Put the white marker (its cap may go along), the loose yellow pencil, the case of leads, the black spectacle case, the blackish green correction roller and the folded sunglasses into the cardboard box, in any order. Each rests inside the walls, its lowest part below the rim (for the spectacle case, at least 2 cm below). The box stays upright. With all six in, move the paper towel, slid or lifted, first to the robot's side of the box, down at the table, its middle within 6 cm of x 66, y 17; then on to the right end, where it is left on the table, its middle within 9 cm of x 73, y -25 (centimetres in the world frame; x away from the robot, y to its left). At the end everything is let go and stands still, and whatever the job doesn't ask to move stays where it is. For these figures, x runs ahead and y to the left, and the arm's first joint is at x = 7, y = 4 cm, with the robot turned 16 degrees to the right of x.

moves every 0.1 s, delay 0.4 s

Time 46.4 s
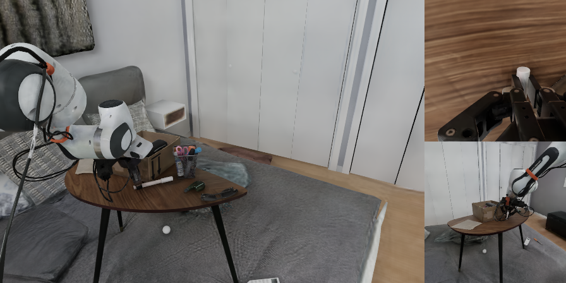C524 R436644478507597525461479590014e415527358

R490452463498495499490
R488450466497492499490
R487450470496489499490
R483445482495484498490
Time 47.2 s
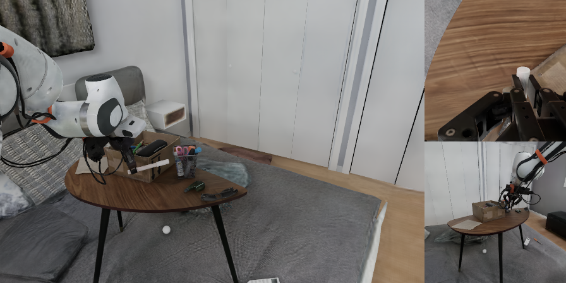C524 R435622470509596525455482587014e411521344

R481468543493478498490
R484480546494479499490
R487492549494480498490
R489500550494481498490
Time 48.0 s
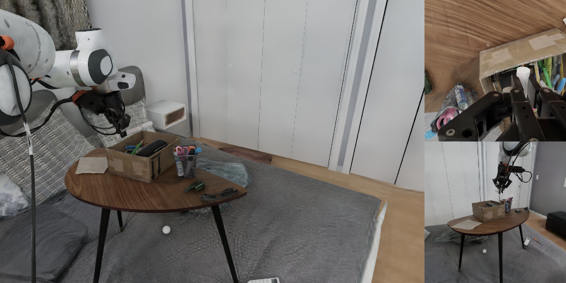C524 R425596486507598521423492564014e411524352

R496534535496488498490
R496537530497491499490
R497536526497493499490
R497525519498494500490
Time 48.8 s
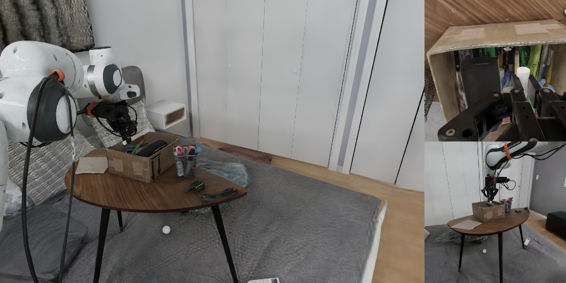C524 R422613507508599515412500547014e413540376

R498513510501497500490
R498511509501497500490
R498509508501497500490
R498507508501497499490
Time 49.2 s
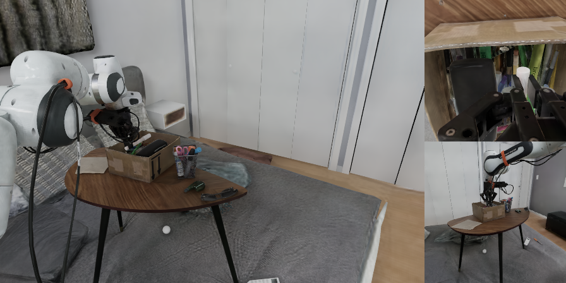C524 R422620510508599514411500546014e414544380

R498507508501497499490
R498507508501497500490
R499505507501497500490
R499502506
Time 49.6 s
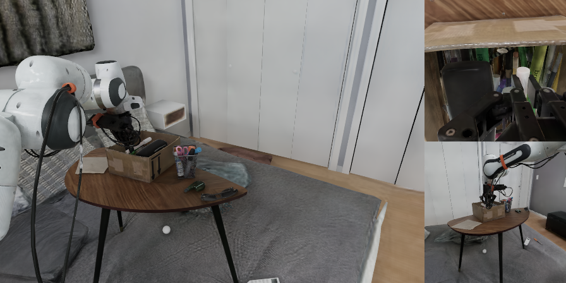C524 R422624511507599514411500546014e414546382

R499500505502497500490
R499498504502497500490
R499498503
hold
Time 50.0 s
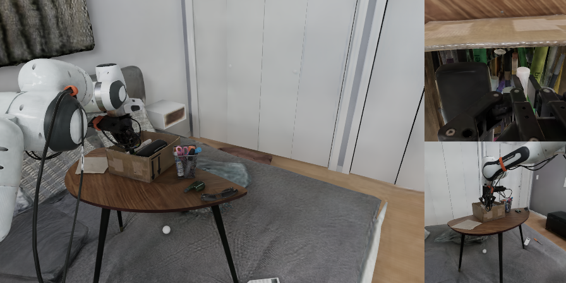C524 R422627512508599514411501545014e414547384

hold
hold
hold
hold
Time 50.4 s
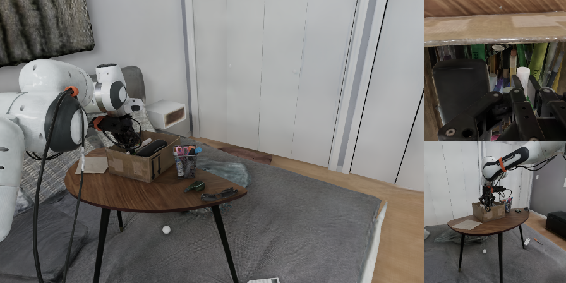C524 R422627514507599515410500544014e414548384

hold
hold
hold
hold
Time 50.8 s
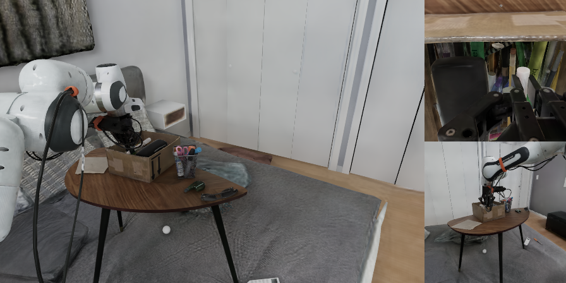C524 R421626514507599516410500543014e414548384

R501500498500501500514
R501500499500501500514
R500498499500500500514
R500496499499500500506
R498484496
R496472492
R504457481
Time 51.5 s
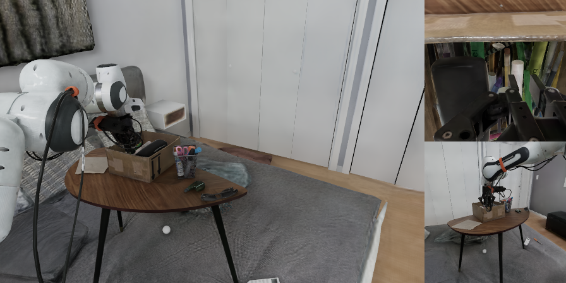C524 R422626514507599516410500543025e414548384

R513447469
R524455461
R531469457496499501500
R532482456496499502500
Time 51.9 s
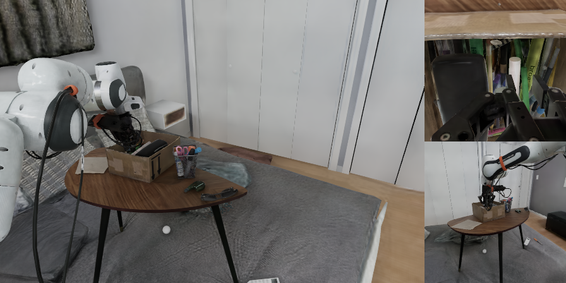C524 R421623514507598517410499543028e414546382

R532494458495499503540
R531499459496499503540
R530501462496498503539
R531502464497498504529
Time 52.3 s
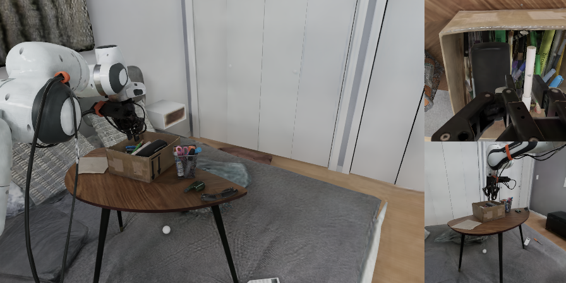C524 R430610507509598517410501543028e416539376

R532502467498498504519
R533503469499498504510
R534505471499498503500
R534506472499499503500
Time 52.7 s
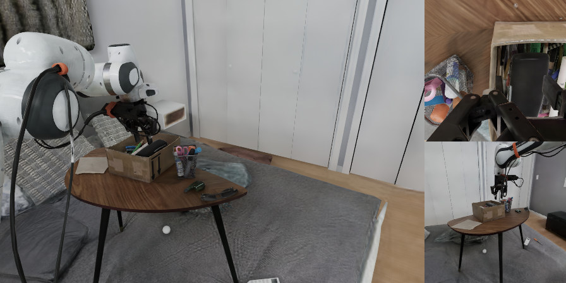C524 R442610497509599513409503541056e419534369

R533507473500499503500
R533508475500499504500
R534509476500498504500
R534509477500498503500
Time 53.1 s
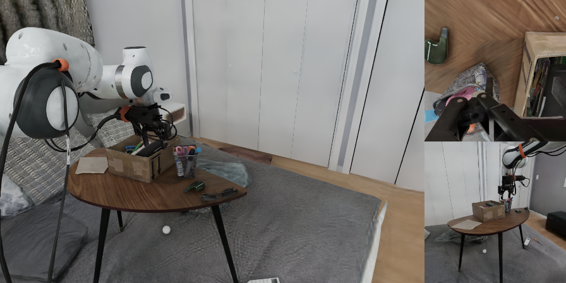C524 R454611488508599511408503539070e421532364

R534513480500499503500
R533515482500499503500
R532517484501499503500
R531523490501499503500
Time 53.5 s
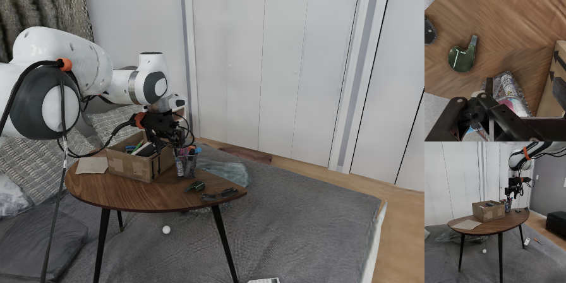C524 R466615481507599509407503538070e424531362

R529529496501500503500
R527532501501500503500
R518525505502500503500
R511523510502500503500
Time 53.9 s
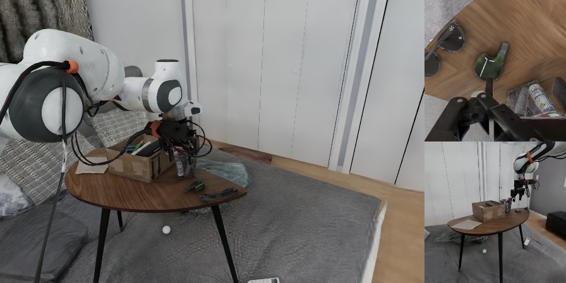C524 R478620474506599508407503536070e428531361

R506520514502501502500
R503519515
R503517515
R504515515
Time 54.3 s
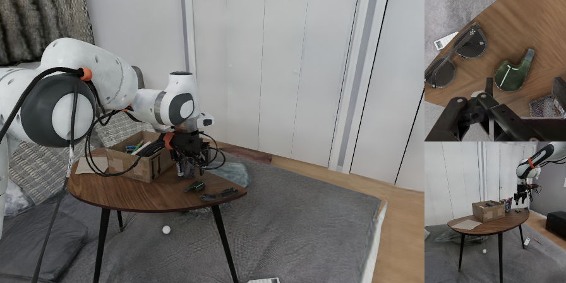C524 R486629472506600508407503535070e431533362

R504511515
R504509515
R504507514
R504507514
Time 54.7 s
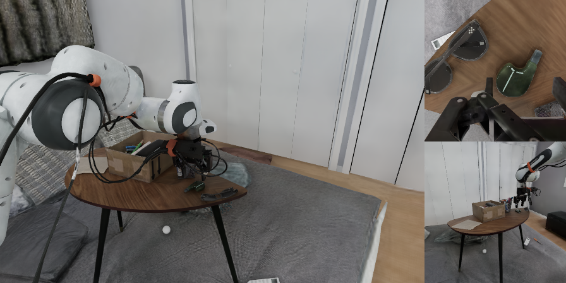C524 R487635473505600508406502535070e433535365

R504508514
R504506513
R503504512
R503501510
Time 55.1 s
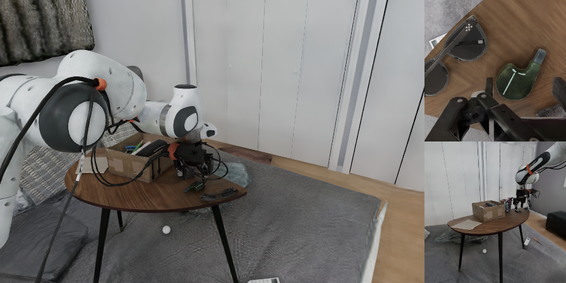C524 R488638475505600508406502535070e434537366

R502499510
R502499509
R501500508
R500501505
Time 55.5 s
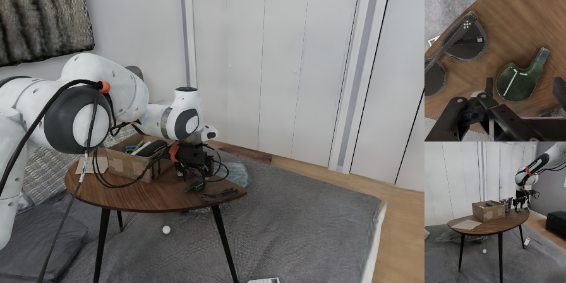C524 R488640476505600508406502535070e435538367

R500501503
hold
hold
R499499497
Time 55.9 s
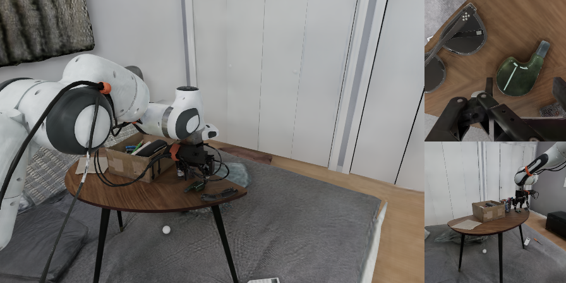C524 R489640478505599510407501536070e435539368

R499499497
R498499497
R498499497
R499499497
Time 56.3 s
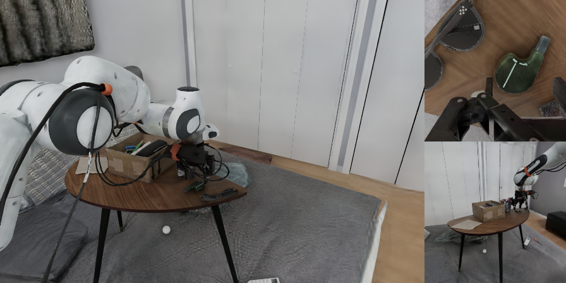C524 R489640479505599510407501537070e435540369

R499499498
R499498498
R499498499
R501507499500501500500
R503517500500503500500
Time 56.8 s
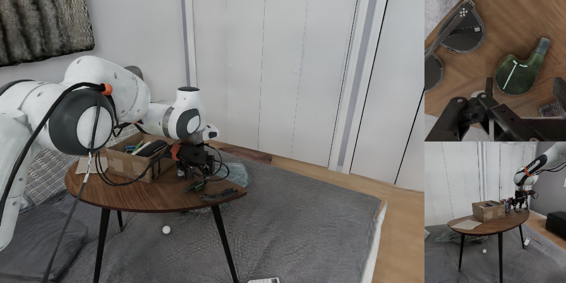C524 R489641478504599509407501536070e435540370

R504519500
R503520501
R503515503
R502509505
R502506505502502499500
R503504506502502499500
R503504506502502499460
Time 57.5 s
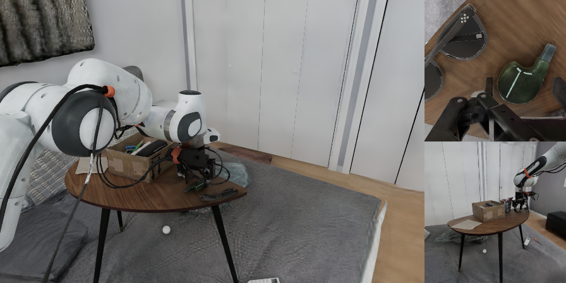C524 R489644477503600507407500537070e435541370

R502504505502502499460
R502504504502502499460
R501503502501501500460
R500503500500501500460
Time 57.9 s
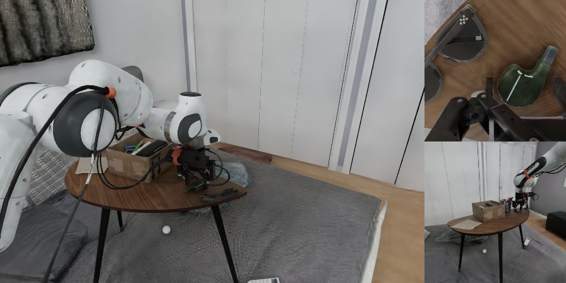C524 R489645477503600507407500537069e436541371

R500503499500500500460
R499503499500500500460
R499503499
R499503499
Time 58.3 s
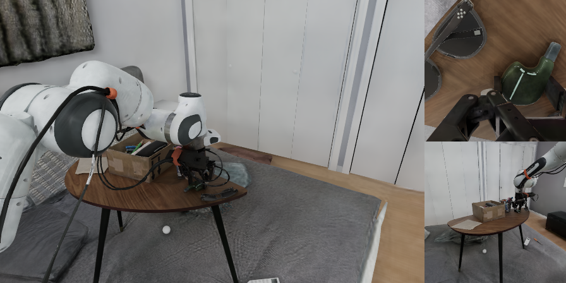C524 R490645478504599509408500539054e436542371

R499503499
R499503499
R499497496
R498492492
R498486489
R497481485
R494468480
R492455476
R487446475
R482441474
R472436479
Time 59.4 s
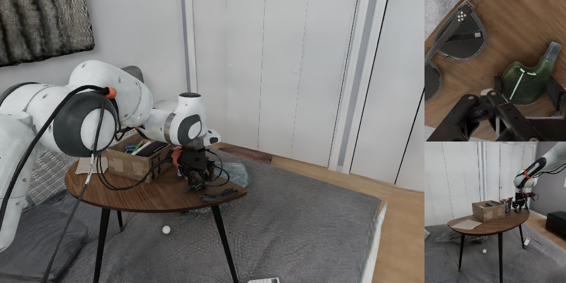C524 R490645478504599509408500539054e435541370

R463432485
R454433497498501501490
R449436506
R449442517499501501490
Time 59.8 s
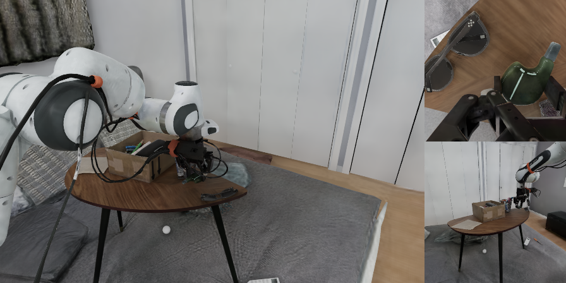C524 R488633475505599511408501539054e432535365

R451447524
R459455525498501500490
R465462525
R472468526498502499490
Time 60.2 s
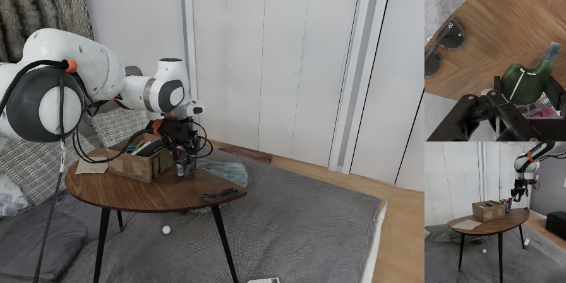C524 R476616477505599512408500540054e426530360

R475473527498502498490
R476476528497502498490
R476477528497501498490
R475479530497501498490
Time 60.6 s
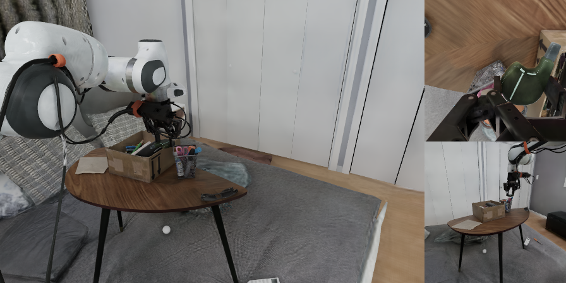C524 R461605485503599513408498540054e423531362

R474481531497501497490
R475483530498502497490
R473489530498502497490
R473494529498502498490
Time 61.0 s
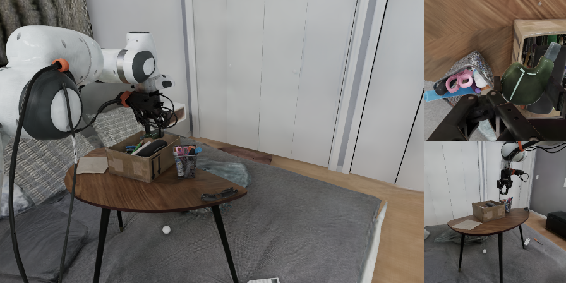C524 R451600495503599514409497541054e421534368

R474498527498502498490
R476506524498502497490
R477512522498501497490
R479516518498501497490
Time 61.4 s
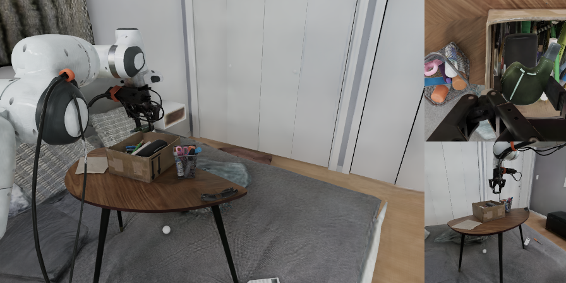C524 R440599504504599514409498542054e419541376

R482521514498501498490
R485525511498501498490
R488525509
R494515507500501497490
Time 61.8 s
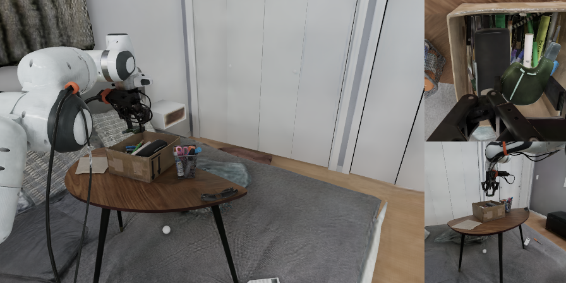C524 R430604513504599513409498542054e416548384

R497512505501501497490
R499510502501501497490
R500509499
R501509497
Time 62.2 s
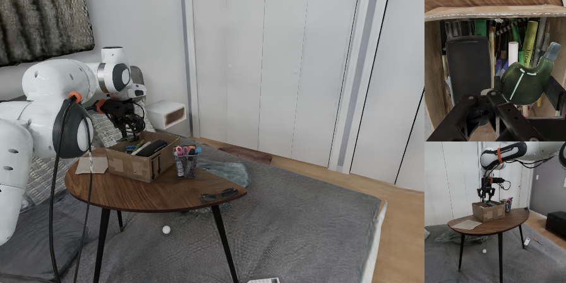C524 R423615516503599511410498543054e414553388

R501506496
R501503496
R502501497
R502500497
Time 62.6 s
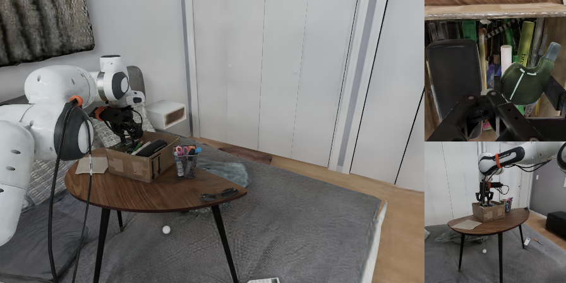C524 R420621518504599512410498543054e414555389

R502499497
R502500497
R503498497
R504496497
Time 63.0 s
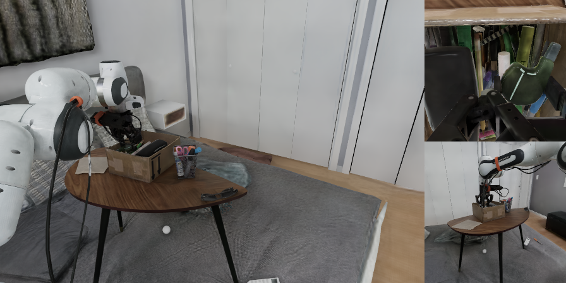C524 R419626518504599512410498543054e413555389

R504496496
R504496496
R504496496
R504496496
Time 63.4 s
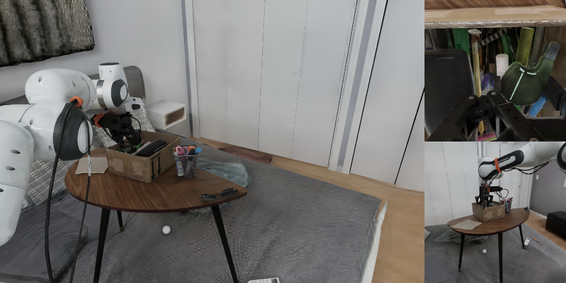C524 R419627518504599512410498543054e413555389

R504496496
R504496496
R503496496
R503496496
R502496497
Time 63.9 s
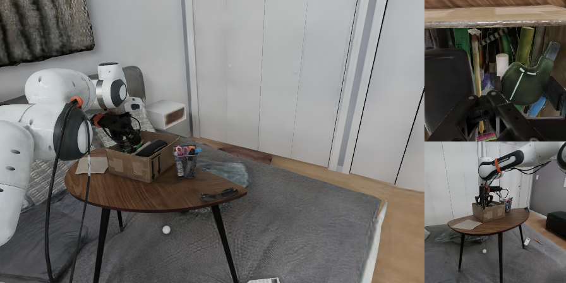C524 R419627518505599512410499543054e413555389

R501496498
R499497499
R498498500
R498499500
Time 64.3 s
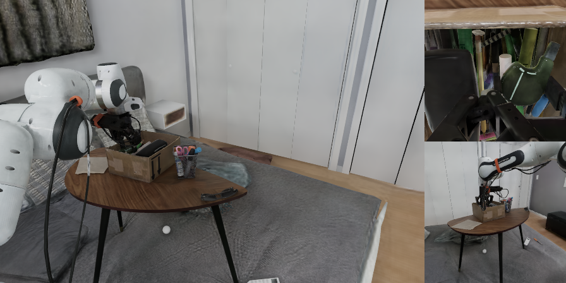C524 R419627517506599512410501543054e413555389

hold
hold
hold
R500500500500500500514
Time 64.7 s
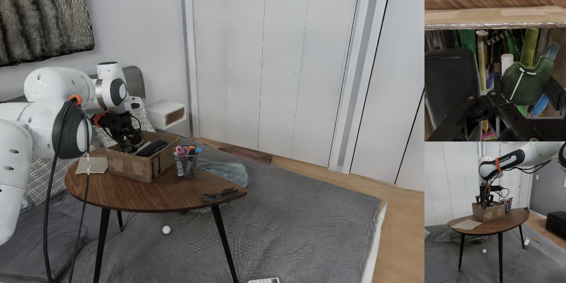C524 R420626517506599512410500544054e413554388

R500500500500500500506
R500498500500500500506
R500496500
R500492500
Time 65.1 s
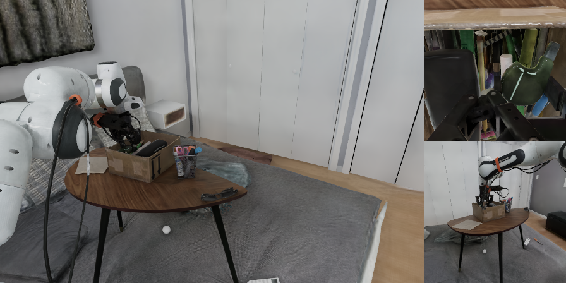C524 R419626517506599512410500543054e413554388

R500489499
R511474491
R522461482
R532461475498502500500
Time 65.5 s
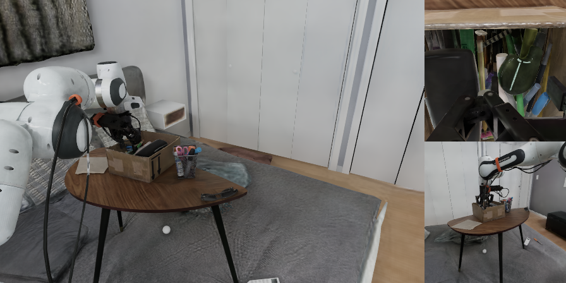C524 R419625517506599512410500543060e413553388

R536467470498503501500
R535478468498504501500
R534487468498506502500
R533492467498507502500
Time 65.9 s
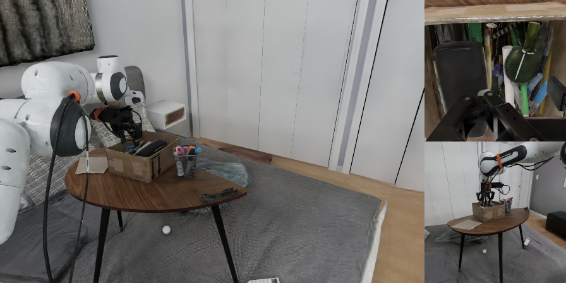C524 R423618516507599514411500545060e414551386

R533494469499509502500
R534495470500511502474
R534496471501513502474
R534496473502514502478
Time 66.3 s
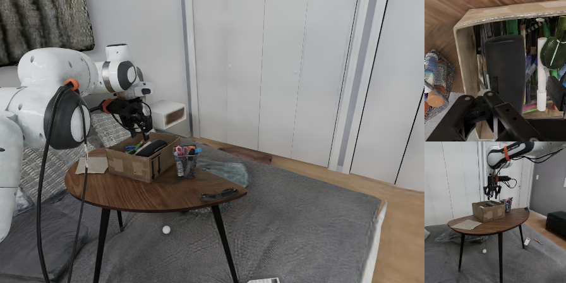C524 R436610508509599512414502550060e418544380

R534497474502514502488
R534498475502515502500
R534498476502515502500
R534499477503515502500
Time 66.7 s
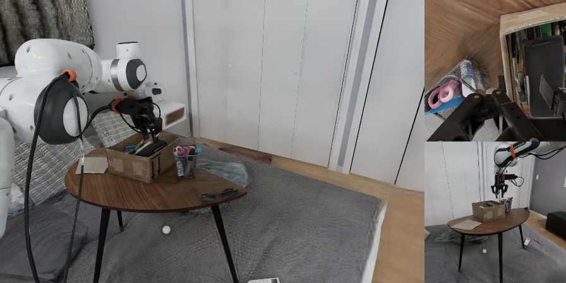C524 R448609499511599509420503559040e420539374

R535500477503515502500
R534501478503515502500
R534503478503515502500
R534505479503515502500
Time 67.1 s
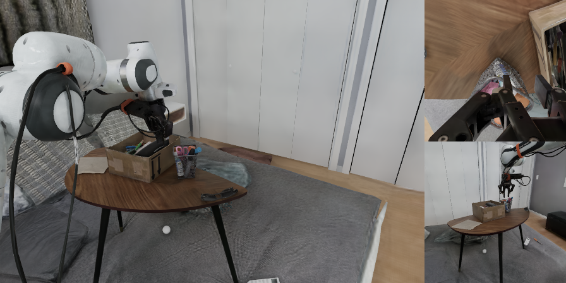C524 R460608490513599507429504571034e422535369

R534506480503514502500
R534509480503513502500
R534511481503513502500
R533512482504512502500
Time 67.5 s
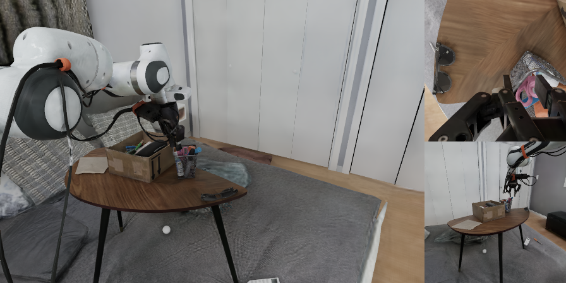C524 R473609482514599506441504581034e423533365

R532515483504511502500
R531518483503510501500
R530520484503509501500
R528525486503506501500
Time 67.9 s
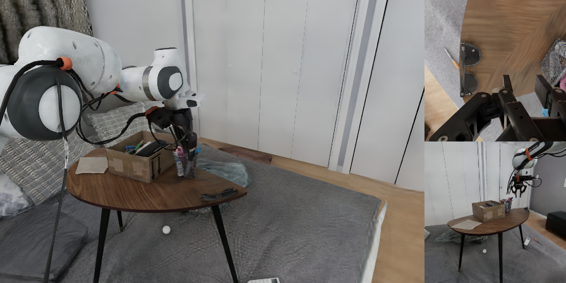C524 R485612474515599504452504588034e426531362

R526529488503504501500
R524530490503502502500
R517522496503500502500
R514522500503499501500
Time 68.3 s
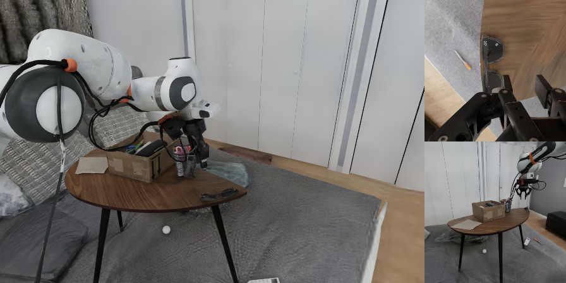C524 R495618467515599503461503592034e428531361

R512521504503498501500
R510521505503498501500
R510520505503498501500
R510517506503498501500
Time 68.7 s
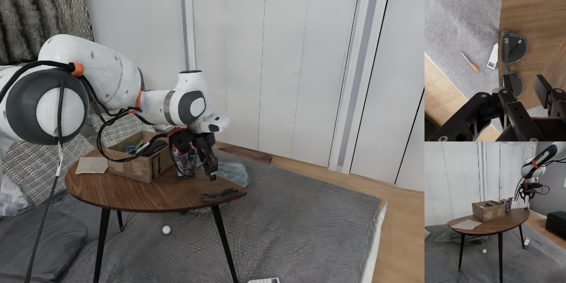C524 R502626461515599503465503593034e430532360

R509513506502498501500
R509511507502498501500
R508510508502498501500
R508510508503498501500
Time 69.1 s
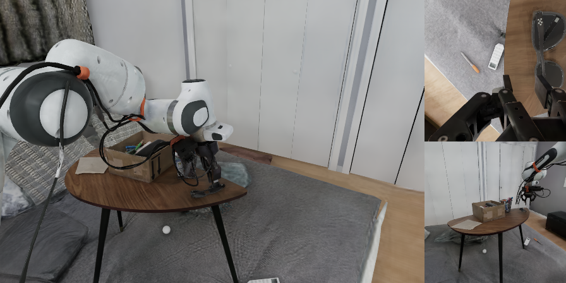C524 R504632459515599503465503593034e431532361

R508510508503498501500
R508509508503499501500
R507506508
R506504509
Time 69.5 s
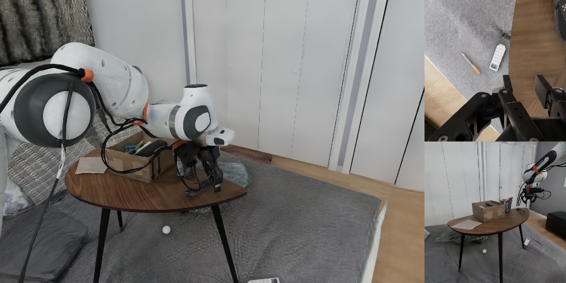C524 R505635458515599503464503593034e432533361

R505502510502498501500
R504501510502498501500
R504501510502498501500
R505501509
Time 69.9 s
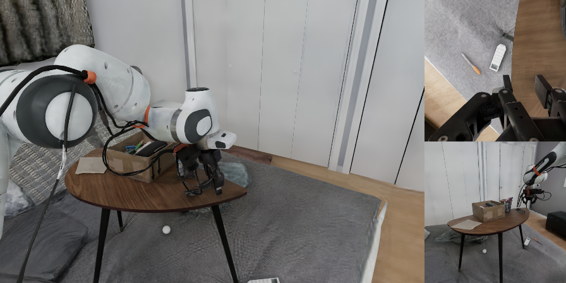C524 R506637458515599503465502594034e433533362

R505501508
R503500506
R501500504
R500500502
